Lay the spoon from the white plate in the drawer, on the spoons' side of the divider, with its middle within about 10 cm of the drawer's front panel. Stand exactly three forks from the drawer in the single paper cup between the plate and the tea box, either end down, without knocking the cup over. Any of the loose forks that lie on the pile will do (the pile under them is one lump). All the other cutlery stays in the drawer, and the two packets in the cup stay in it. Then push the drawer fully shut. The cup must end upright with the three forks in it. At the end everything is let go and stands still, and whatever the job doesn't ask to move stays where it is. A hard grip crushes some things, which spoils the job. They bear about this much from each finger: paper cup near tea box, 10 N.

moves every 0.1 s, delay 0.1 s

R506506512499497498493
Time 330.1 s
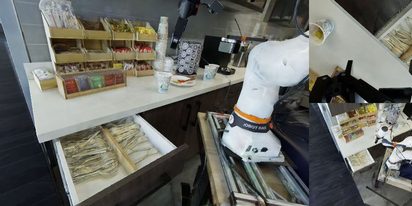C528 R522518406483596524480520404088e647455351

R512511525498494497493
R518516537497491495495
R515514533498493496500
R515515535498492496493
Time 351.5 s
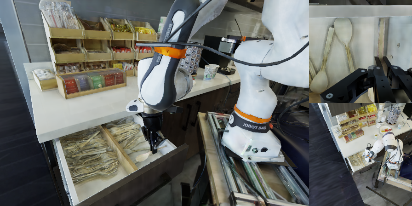C528 R512613358513598486560481423008e553448355

R495525501
R495523501
R496521501
R496519500
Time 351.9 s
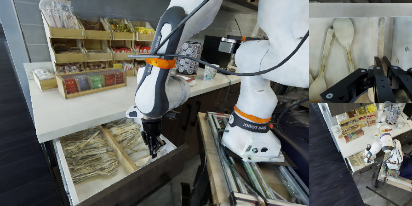C528 R511618358513598486560481423008e548451354

R496517500
R497517500
R497516500
R497514501
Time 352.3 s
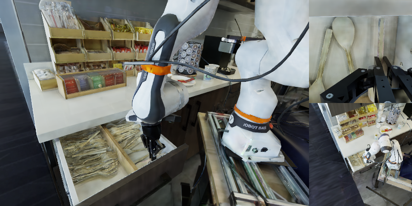C528 R511621357513598486560481423008e545453353

R497512501
R497509501
R497507501
R497506501
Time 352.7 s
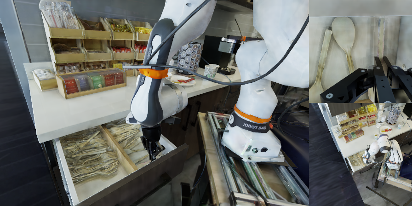C528 R511623357513598486560481423008e543455353

R497505501
R497505501
R498504501
R499503501
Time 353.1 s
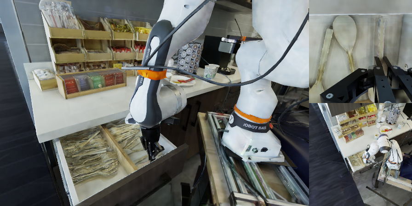C528 R511624358513598486560481423008e542456353

hold
hold
hold
hold
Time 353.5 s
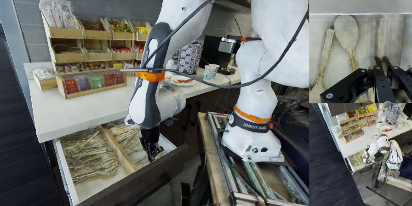C528 R510624358513598486560481423008e541456353

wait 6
R501498499500500500514
R501498499500500500511
R501498499500500500510
R500498499
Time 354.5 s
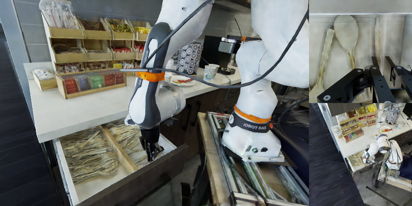C528 R510624358513598486560481423020e542456353

R496476502
R492455504
R489436506
R491424503
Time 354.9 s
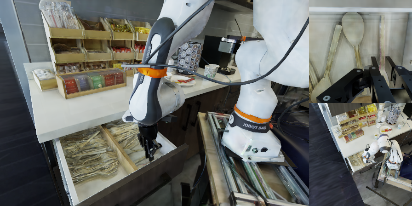C528 R506618360512599488562483423019e547452354

R486430500499506500500
R480441498501509502500
R473463497503513503500
R468482497504514503500
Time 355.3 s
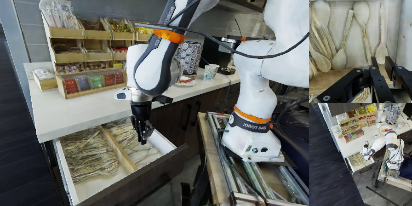C528 R497599361507599488557486419019e560443358

R465495499505515502500
R458501502507515502500
R452505505508515503500
R451508506509515504500
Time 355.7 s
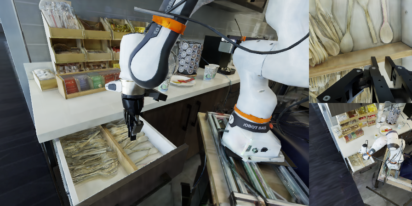C528 R486595358500599489545490411019e560443357

R449512507509514504500
R449514507509513503500
R452516507508512502500
R463514507507509501500
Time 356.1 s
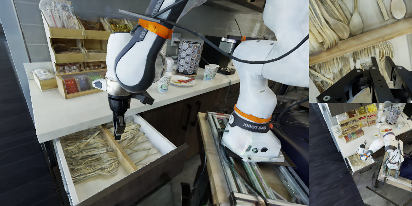C528 R472596358494600494533496406019e555447353

R469518507506506500500
R474519506505503500500
R477519505504502499500
R479519504504502499500
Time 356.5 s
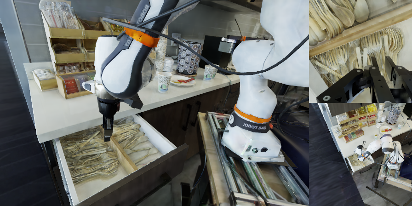C528 R465599358493600497530499404019e549451350

R482518503503502499500
R485517503502502499500
R486515502
R487514502
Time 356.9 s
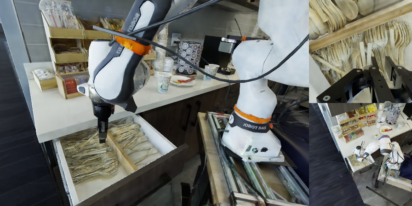C528 R461601358492600499529501404019e546454348

R488514501
R489514501
R492512501
R495511501
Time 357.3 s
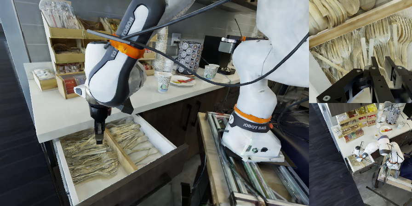C528 R458603358492600499529501404019e544456347

R497510501
R498509501
R498508501
R498508502
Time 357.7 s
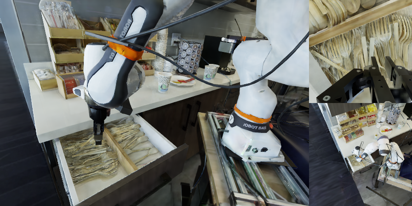C528 R458603358492600499529502404019e543457347

R498507501
R499506501
R500503500
hold
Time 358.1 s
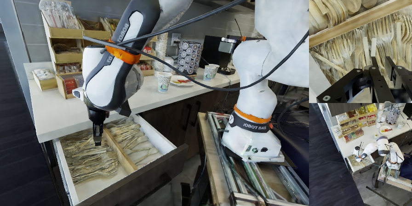C528 R457606359493600500528502404019e542458346

hold
R501498499
R501498500
R502498500
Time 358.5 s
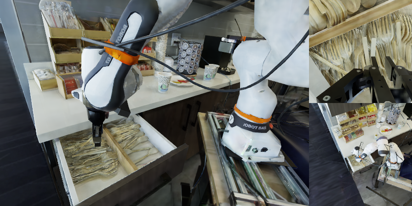C528 R457606358493600500528502404019e541459347

R502498500
R502498500
R502498500
R502498500
R505509503
R508517506500501500500
R509523507
R507521507
R502522506
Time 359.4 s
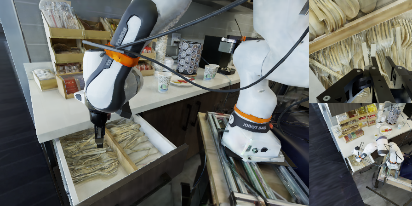C528 R460609359495600499526500403019e540459347

R499520504501499503500
R498520503501499503500
R497518503502499503500
R496517503502499503500
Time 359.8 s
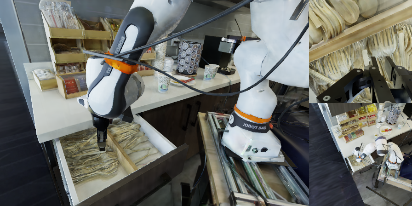C528 R461613360496600499526500403019e538461348

R494516503501499503500
R494516503501499503500
R493516503501499503500
R493513504501499503500
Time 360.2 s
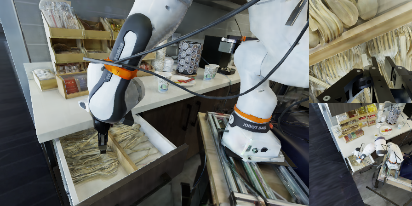C528 R461616360496600499525500403019e536463348

R493511503501498503500
R493508503501498503500
R493507503501499503500
R493506503501499503500
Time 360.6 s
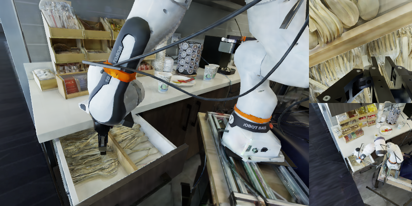C528 R461617360495600499526500403019e535464348

R494507503501499503500
R495506503
R497505502
R498503501
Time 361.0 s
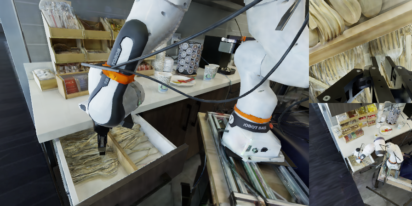C528 R460619360493600499526501404019e534465348

hold
hold
hold
hold
R501500500500500500481
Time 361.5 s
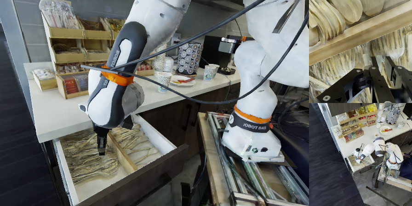C528 R460619360493600500526501404019e534466347

R501500500500500500481
R501500501500500499485
R502500501500500499493
R502500501500500499494
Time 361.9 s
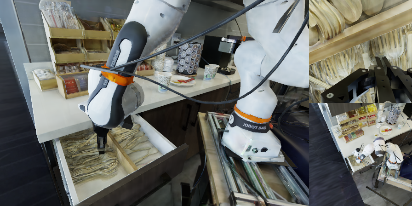C528 R459619360492600500526502404006e534465347

R502500501500500499494
R504479500
R505457499
R508437497
R510420494
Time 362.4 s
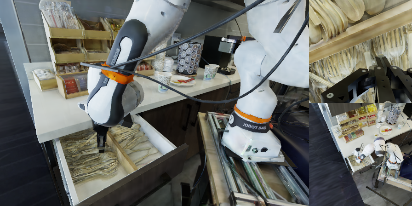C528 R458614362493600501527503404006e537463347

R513433490
R515453489
R516474491
R514487494
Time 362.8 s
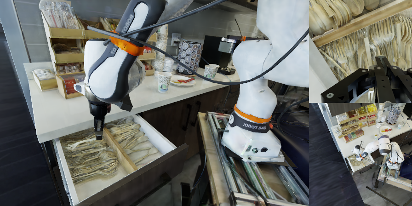C528 R459600360492600499527502404006e545455348

R512492496
R509493497
R506493499
R503494500
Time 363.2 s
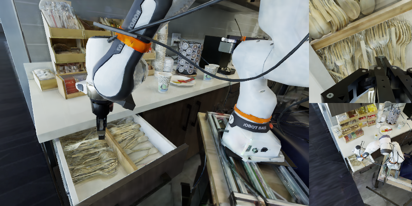C528 R461599359493600500527502404006e547453348

R501496501
R500498501
hold
R499501500
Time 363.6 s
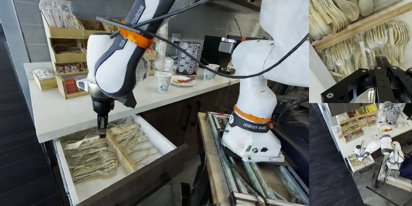C528 R462597359493600499526501404006e548452349

R498502500
R498502500
R498502500
R498502500
R498502500
R498502500
R498502500
R509482509501501494494
R519463519502503488494
R527444527501505484494
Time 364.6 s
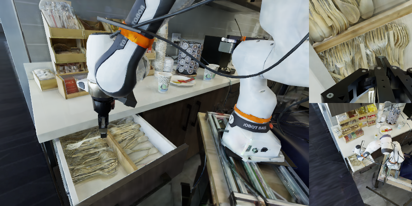C528 R464596362499600502526502404006e551450350

R531430529500506483494
R533427529499507482494
R534429530499507482494
R533434533500506482494
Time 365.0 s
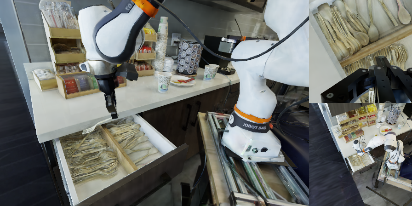C528 R474576373520598502521498402006e558444356

R532439536501506483494
R530444541501506483494
R529447544501506483494
R527450549501505483494
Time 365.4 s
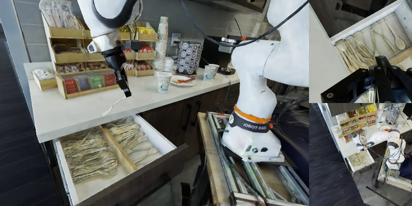C528 R485559385539592502514496401006e563441362

R526452551501504483494
R525454554501504484494
R523457555501503483494
R522459557501503483494
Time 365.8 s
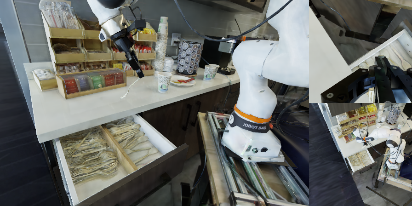C528 R496544402555584500506496400006e563442366

R520460557501502482494
R516466551501502484494
R511472545501501486494
R509476540501501487494
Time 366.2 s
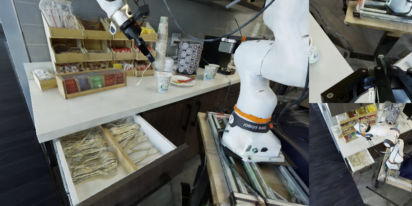C528 R505533418568574497501496400006e558444367

R503483528501499491494
R503485529500499491494
R505484531500500491494
R508482537500500490494e475517510
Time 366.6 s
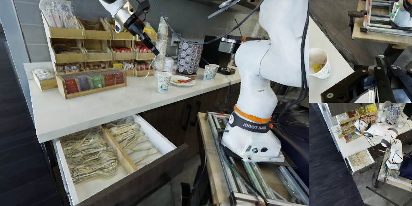C528 R510527427575566497498497400006e552447369

R504487530500500492494e479515509
R505489531499500493494
R506490532499500492494
R508490536499500491494
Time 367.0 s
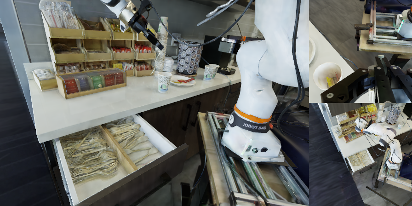C528 R516522439581559496495499400006e548450372

R503494528499499493494
R504497530499499494494
R506498533499499493494
R508498537499499493494
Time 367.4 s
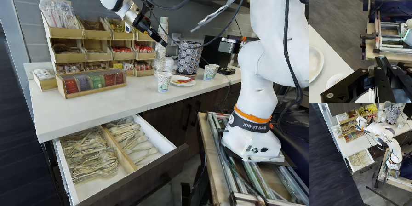C528 R519521447584554495494500400006e544453375

R506499532499499494494
R504500529498500495494
R502500525498499495494
R500500523499499496494
